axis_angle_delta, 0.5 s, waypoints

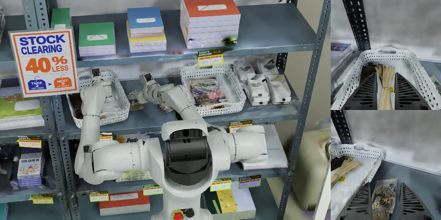R 565 85 43, 77 36 -52, 42 -91 0, 82. L 535 272 107, 82 14 -56, 17 -99 0, 48. Base. Camera -1324 209 1451, 77 -11 -62, -14 -99 0

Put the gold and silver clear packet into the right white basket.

right position: 0.5 0.5 -1.4; rotation: -0.06 0.06 -1.00 1.8; gripper: 8.1
left position: 0.0 0.1 0.0; rotation: -0.58 0.03 -0.82 0.3; gripper: 5.0
base: -0.1 0.0 0.0
